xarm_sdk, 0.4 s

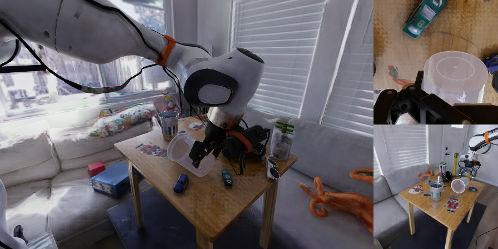R 513 -145 62, 0 34 -94, -100 8 3, 88. Camera 126 -458 399, 65 66 -39, 71 -71 -2
arm.set_servo_cartesian([513.5, -144.7, 62.4, 178.4, 19.9, -95.1])
arm.set_gripper_position(843)

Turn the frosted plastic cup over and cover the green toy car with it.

arm.set_servo_cartesian([513.2, -141.9, 51.7, 179.6, 19.9, -94.7])
arm.set_gripper_position(811)
